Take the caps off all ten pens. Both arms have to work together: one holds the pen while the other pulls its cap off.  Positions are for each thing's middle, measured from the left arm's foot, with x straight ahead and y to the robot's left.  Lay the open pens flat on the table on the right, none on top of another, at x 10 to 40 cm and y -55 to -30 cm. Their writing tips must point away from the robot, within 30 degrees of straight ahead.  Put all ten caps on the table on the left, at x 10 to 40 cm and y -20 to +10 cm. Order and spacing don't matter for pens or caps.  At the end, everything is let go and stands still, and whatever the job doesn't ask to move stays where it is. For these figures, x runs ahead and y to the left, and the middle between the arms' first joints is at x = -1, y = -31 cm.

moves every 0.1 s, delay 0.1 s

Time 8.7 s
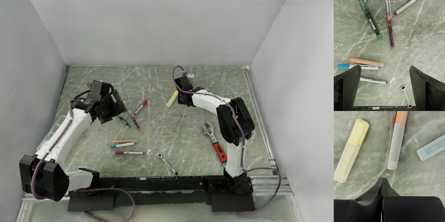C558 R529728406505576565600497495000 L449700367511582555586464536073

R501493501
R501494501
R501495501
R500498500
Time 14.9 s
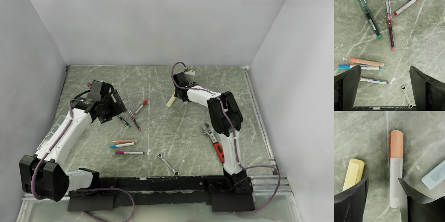C558 R530735420517571568597499477044 L449700367511582556586464536073

R499495498
R499495499
R499494500
R498494500
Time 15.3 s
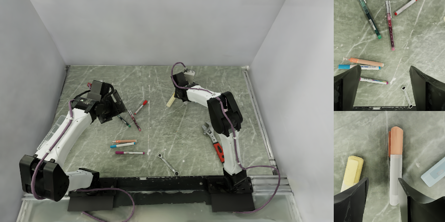C558 R530735419517572567597498477044 L449700367511582556586464536073

R498494500
R498494501
R499494501
R500494501
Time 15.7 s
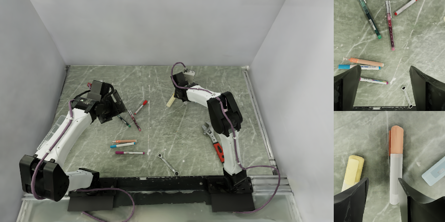C558 R530735419517572567597499476044 L449700367511582556586464536073

R500495501
R500495501
R500495501
R500495501
R500496501
R500496501
R500496501
R500497501
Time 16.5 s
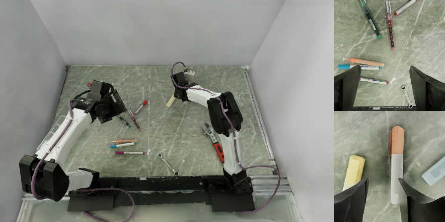C558 R530735419517572567597499476044 L449700367511582556586464536073

hold
hold
hold
hold
R507501499500502500512
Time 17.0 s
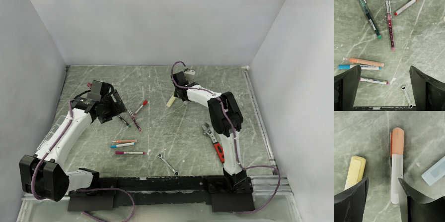C558 R530734419517572568597500476044 L449700367511582556586464536073

R514501499500503500512
R513505499500503500509
R510510498
R508520497
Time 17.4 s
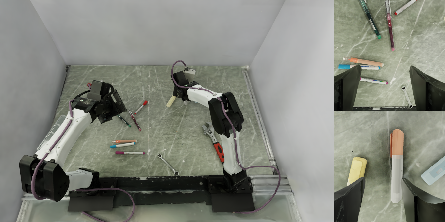C558 R530732420517571568597500475055 L449700367511582556586464536073

R507527497
R507527497
R507527497
R507528496497502499500
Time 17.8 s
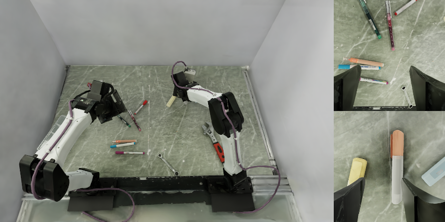C558 R530733420517570569597502475055 L449700367511582556586464536073

R507529495497502499500
R508529495496502499500
R507528495496501498493
R506528494496501498493
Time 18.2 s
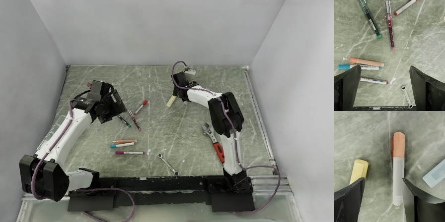C558 R530733421517569570597503475055 L449699367511582556586464536073

R505526495496501498488
R505524495496501498493
R505522496495501498490
R504521496495501498494
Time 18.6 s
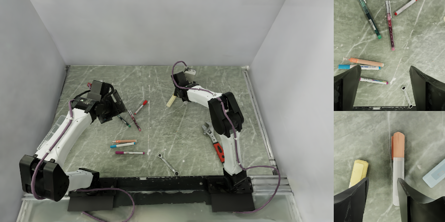C558 R530733421517569570597503474043 L449699367511582556586464536073

R504519496495501498491
R503517497496501498495
R502516498496501498495
R502516498496501498500
